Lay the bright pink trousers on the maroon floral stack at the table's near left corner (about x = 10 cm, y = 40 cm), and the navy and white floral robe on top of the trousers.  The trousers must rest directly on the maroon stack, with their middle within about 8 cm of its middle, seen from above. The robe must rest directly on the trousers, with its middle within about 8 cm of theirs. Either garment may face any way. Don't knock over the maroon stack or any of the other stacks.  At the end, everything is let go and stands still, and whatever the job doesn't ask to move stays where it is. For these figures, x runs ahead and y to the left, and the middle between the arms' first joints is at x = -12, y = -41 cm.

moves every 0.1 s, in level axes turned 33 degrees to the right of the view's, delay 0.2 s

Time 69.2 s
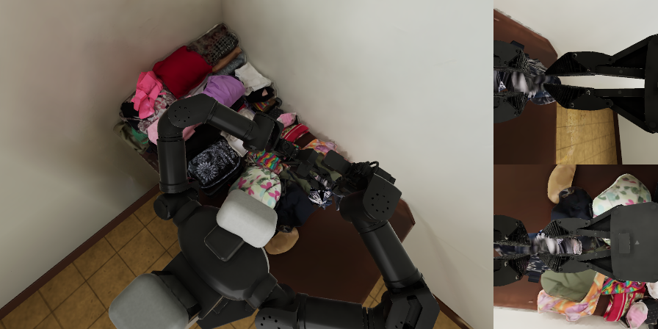C572 R557533313483597520503480598009e616486239 L555540313587548508500518402019e426473275

R500498503 L502502492
R500498503 L501502492
R500498502 L501502492
R500498502 L501502492
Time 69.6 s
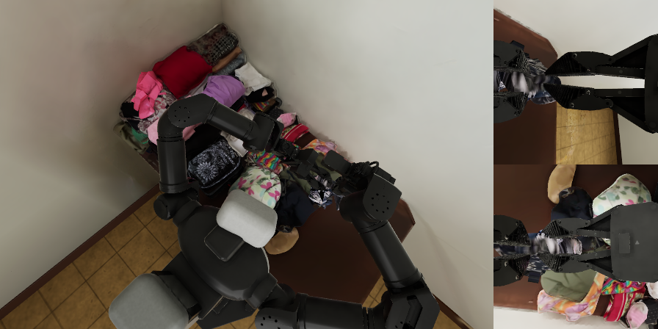C572 R557533313483597520503480598009e616486239 L555540313587548508500518402019e426473275

R500498503 L501502492
R500498503501500500540 L501502492
R500498502501500500540 L502502492
R499499502501500500536 L501501493
R499502498499500500517 L501497501
R500503498499500500506 L500496503
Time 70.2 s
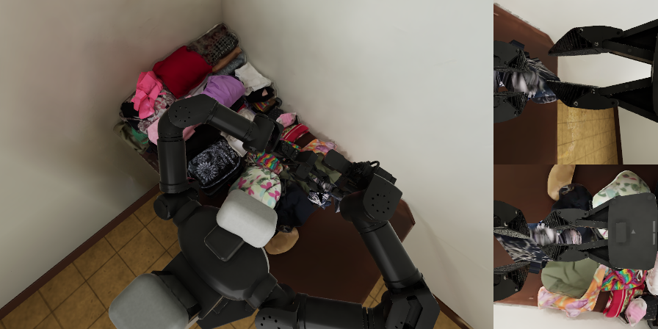C572 R557531315484596522503478598038e616486239 L555541310587549506497516401018e426473275

R500503498 L500497503
R500502498 L500497503
L500498502
L500499501
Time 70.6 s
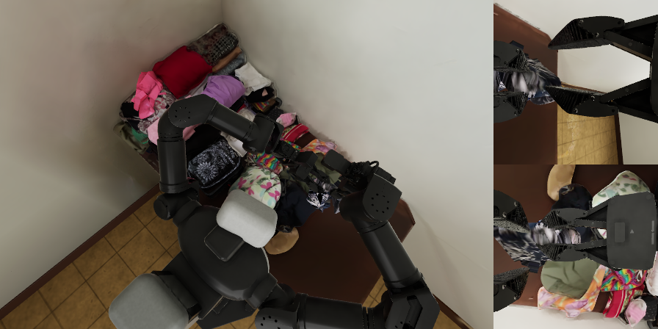C572 R557532314483596522503479598049e616486239 L555541310587549506497517401018e426473275

R509498498 L491492506499496500490
R519496496 L481485511499493500490
R534491494 L467474519498488499490
R543489491 L457469524497485498490
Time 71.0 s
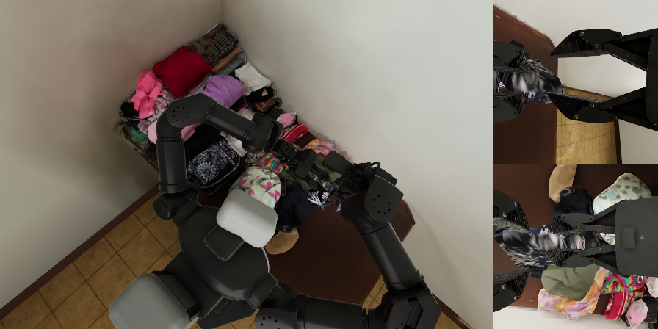C572 R559532313483596521503479598049e618487237 L553538312587549509501516401018e424472273

R551487491 L450461528498482498490
R553487490 L447459529497481498490
R544489492 L446457529497481498490
R534491494 L446458531497481498490
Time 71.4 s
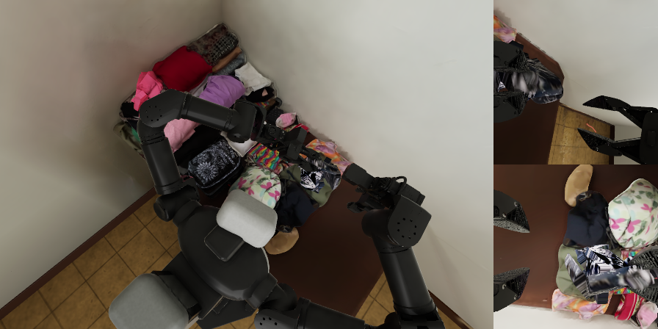C572 R577528310484596521502479598049e624490228 L536526322584548526523512403018e411470263

R518495498 L445457531498481497490e476505475
R507497500 L444457530498480497490e479505477
L440460524498479497490
L437463518499478498490
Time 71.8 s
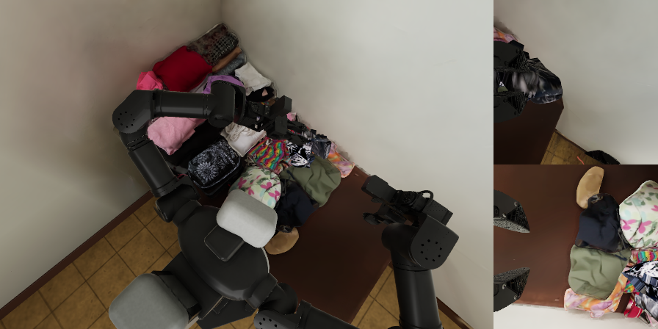C572 R588525307483596521503479598049e628493222 L514510335575548546549507413018e401470251

Re498491496 L433469512499476498490
Re497490495 L432471508500476498490
R501498501 L431473505500476499490
L430473505500476499490
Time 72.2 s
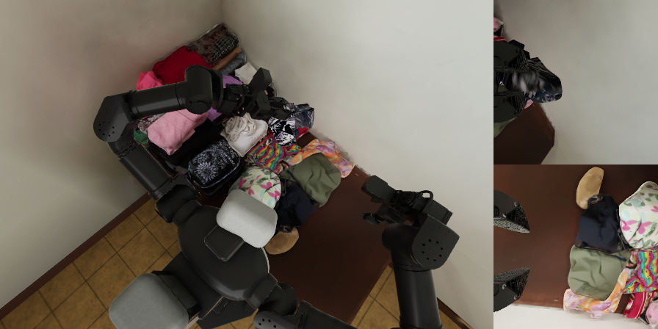C572 R588525307483596521503479598049e628492221 L488496342557547567575503434018e393472240

L430473505500476499490e491506482
L430474505499476498490e494504485
Re497491495 L431475504499476498490
Re497490495 L430475504500476499490
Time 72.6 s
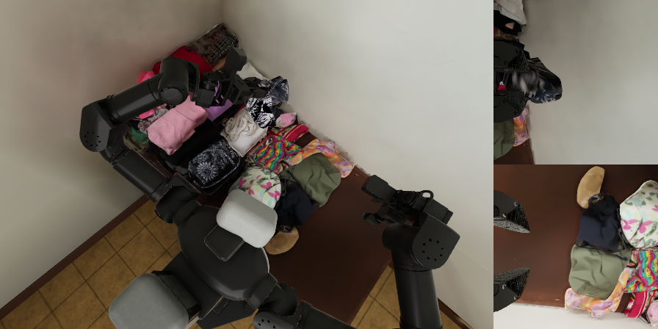C572 R588525307484596521503479598049e627491221 L459486344531547582593502463018e389474231

L429479498500476499490
L428483493499476499490
L430489483499478500490
L430493475500480501490
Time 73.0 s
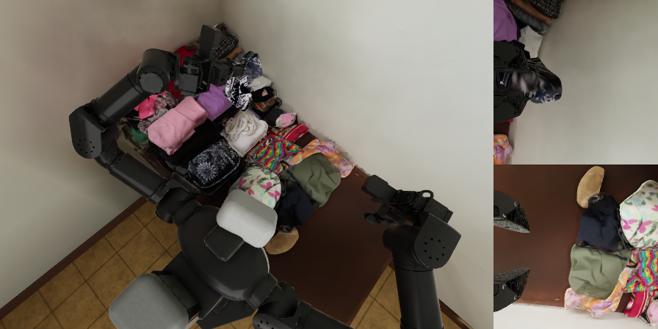C572 R588525308484596521503479598049e627489220 L430477344503547588600499497018e389474225

L432497471500481500490
Re497492496 L433499469500481500490
Re497492496 L434500469499481500490e491515482
L434500468499481500490e494512482
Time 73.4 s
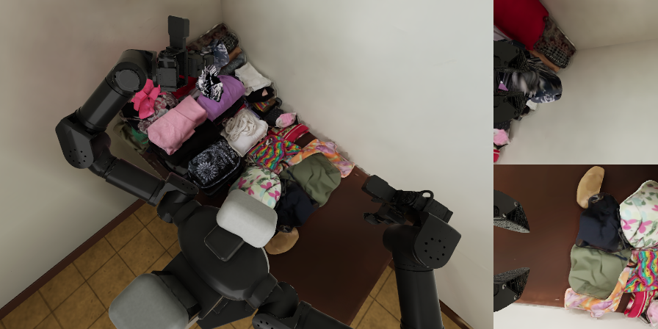C572 R588525308483596521503479598049e627488219 L402473335477547585596499527018e387477216

L434500470500482500490
L432499468500481500490
L431499467500480500490
L431499467499480500490e509493479
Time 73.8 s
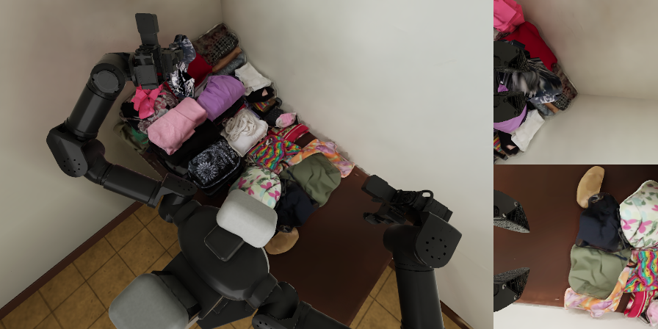C572 R588525308484596521503479598049e626487219 L375473323455548576586499551018e385481209

Re497493496 L432499466499481500490e512490479
Re497492496 L431499462499480501490
L435501460500482501490
L437502457500484500490
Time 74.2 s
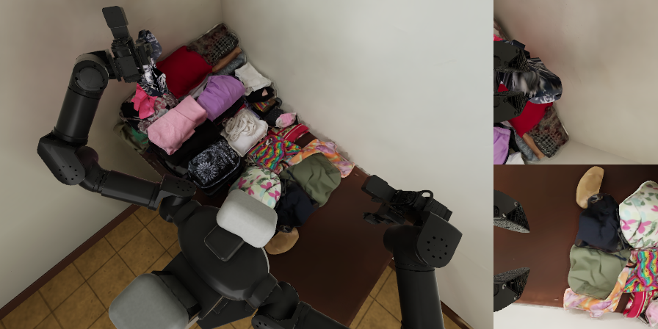C572 R588525308483596521503479598049e626486218 L348472310437548561569499572018e387480202

L439502454499485500490e507497487
L440503453499484500490e507495489
L441510450497484501490
L444518453496485501490
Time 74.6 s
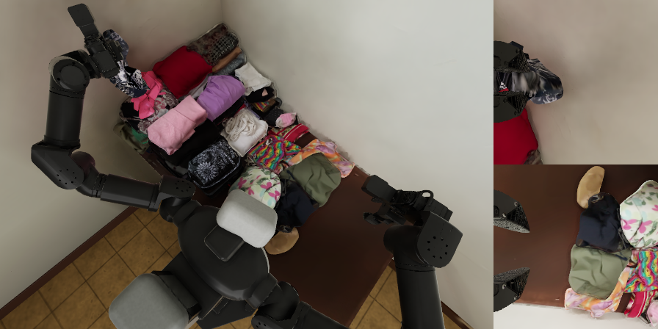C572 R588525308484596521503479598049e626485218 L323473293425547546551499586018e388481198

Re497493497 L464540470490489504490
Re497493497 L482560488484492506490
L506561524481499505490
L517548545481501505490e497488529
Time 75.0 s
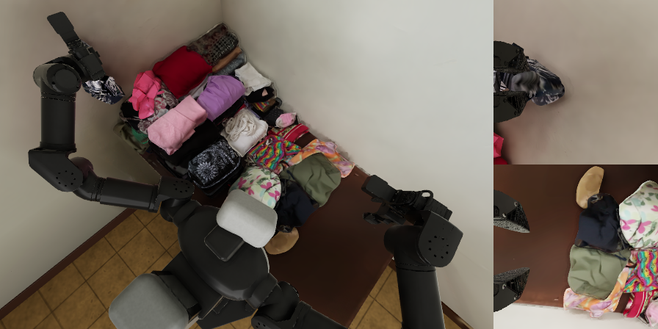C572 R588525308483596521503479598049e625484217 L304483278415546525533509594018e387483197

L522536555481502506490e502476542
L521532553481502506490
L521528551483502506490
L520526547484502506490e510481551
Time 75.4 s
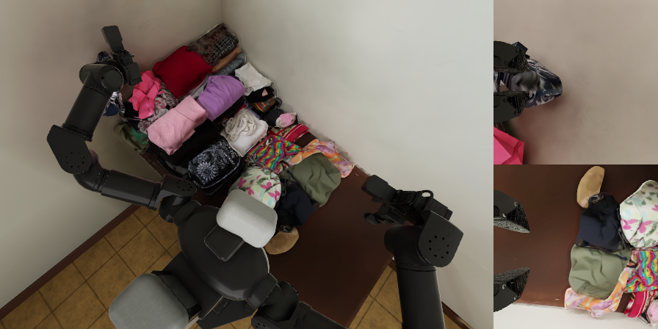C572 R588525308484596521503479598049e625484217 L309500294412545514531534589018e385481207

L519527544485503505490e516479550
L519527539484503505490
L517527535486503504490
Re498495498 L517528534487503504490
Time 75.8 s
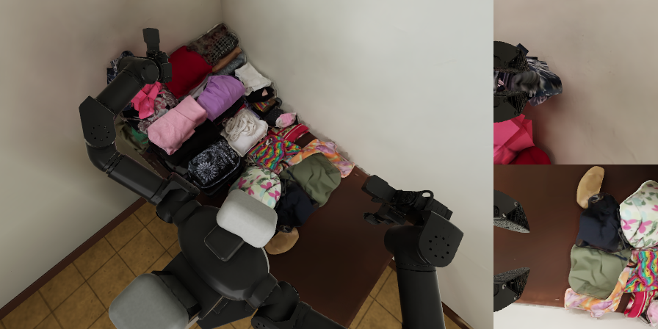C572 R588525308483596521503479598049e625483216 L316509312408539508529553580018e388475227

Re497495498 L515527530487502503490e524490545
L515526528488502503490e529489545
L512520524489502504490
L511519522490502503490
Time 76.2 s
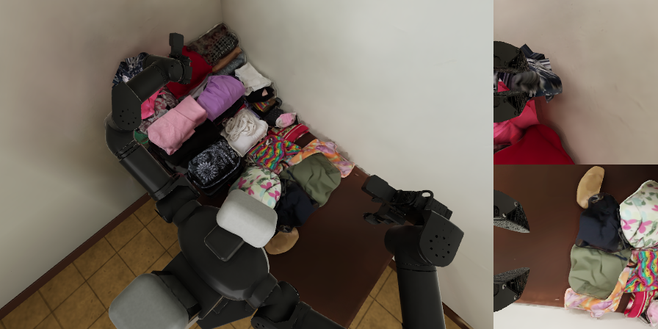C572 R588525308484596521503479598049e624482216 L322517325407535505528566570018e394473244

L511515519492501503490
L510513517493501503490e522500528
L506508510495501501490e517498518
L502501503497501501490
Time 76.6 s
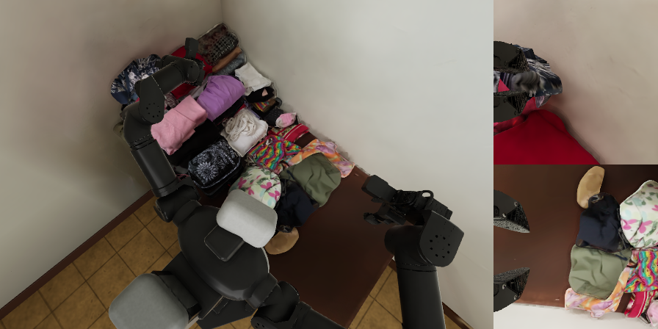C572 R588525308484596521503479598049e624482216 L326524333405532503527574562018e401473256

hold
hold
hold
hold
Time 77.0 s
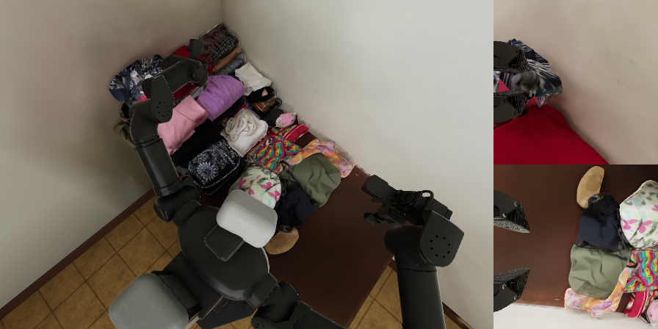C572 R588525308483596521503479598049e624482216 L327525335405532502527576560018e404473260

hold
hold
hold
L500500500500500501540
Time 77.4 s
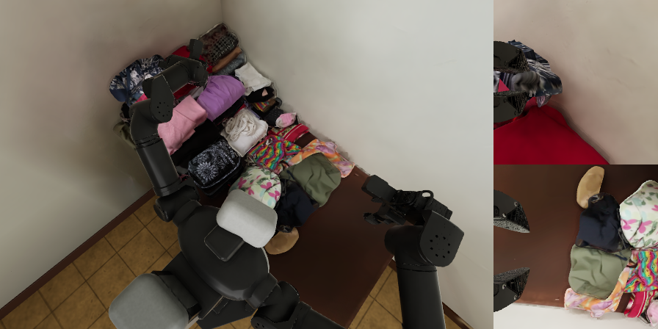C572 R588525308483596521503479598049e624482216 L327525335405531502527576559018e404473260

L500500500500500501540
L500501500500500500538
L499501499500500500520
L499501499500500500508
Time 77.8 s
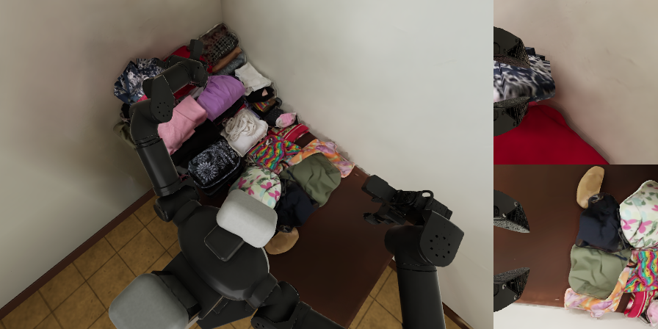C572 R588525308483596521503479598049e624482216 L328525335405531503526576559047e404473260

hold
hold
hold
hold
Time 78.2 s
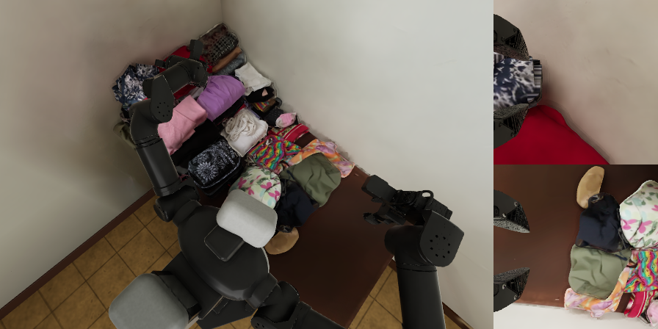C572 R588525308483596521503479598049e624482216 L327525335405531503526577559060e404473260

hold
hold
L513493500
L526486500
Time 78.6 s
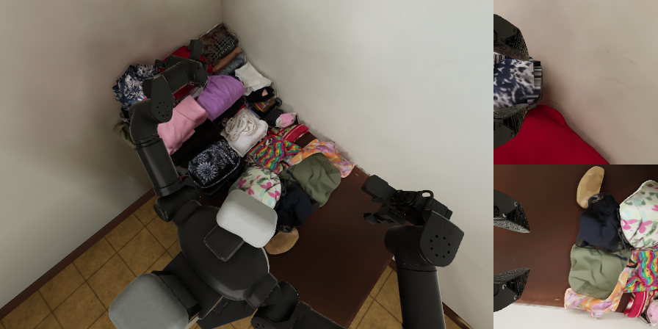C572 R588525308483596521503479598049e624482216 L327525335405531503526576559060e405472260

L544476499502500498500
L553470496504500497500e527471486
L548471484515499490500e516467463
L537473471524496484500
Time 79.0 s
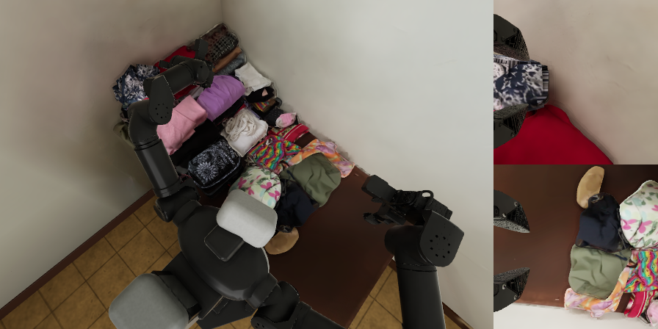C572 R588525308483596521503479598049e624482216 L339520334406533502527575560060e407468255

L528478463528494480500
L527482464528495479500
L525484465527496480500
L524484467526496481500e478515432
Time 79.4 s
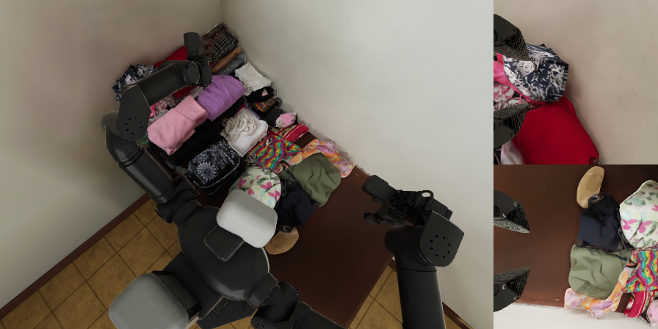C572 R588525308483596521503479598049e624482216 L354510323415552510537544582060e407459235

L520487474521497485500
L516491480516498488500
L510497490508499493500
L505499497503500497500
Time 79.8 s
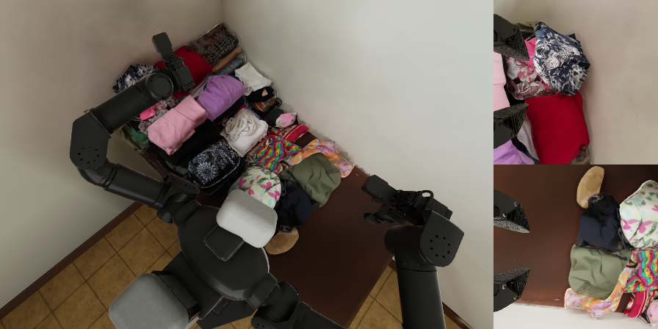C572 R588525308483596521503479598049e624482216 L363504311428564525537506593060e398464212

hold
hold
hold
hold
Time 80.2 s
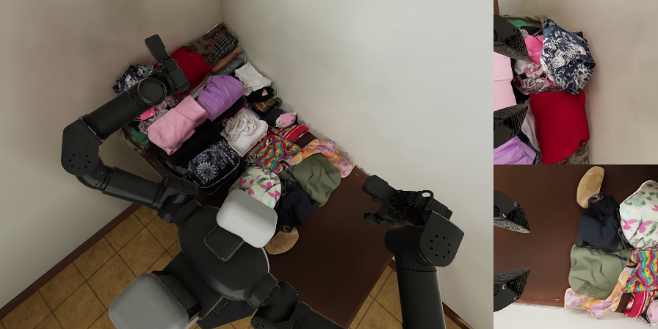C572 R588525308483596521503479598049e624482216 L364504309430566528537500593060e395469208

hold
hold
hold
hold
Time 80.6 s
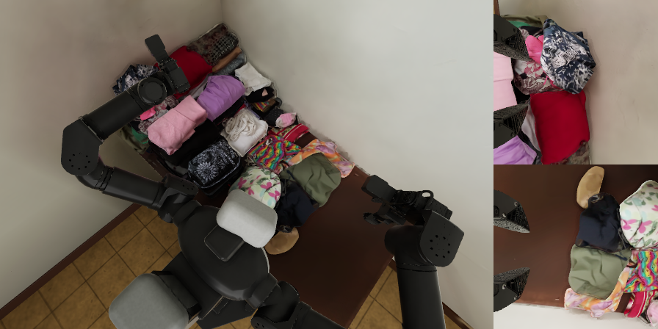C572 R588525308483596521503479598049e624482216 L365504309430566528537500593060e395469208

hold
hold
hold
hold
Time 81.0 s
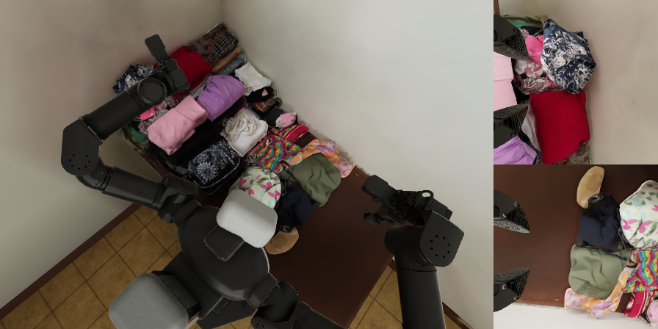C572 R588525308483596521503479598049e624482216 L365504309430566528537500593060e395469208

hold
hold
hold
hold
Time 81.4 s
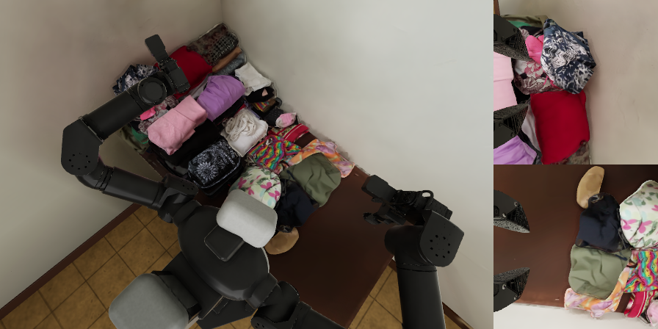C572 R588525308483596521503479598049e624482216 L365504309430566528537500593060e395468208

done
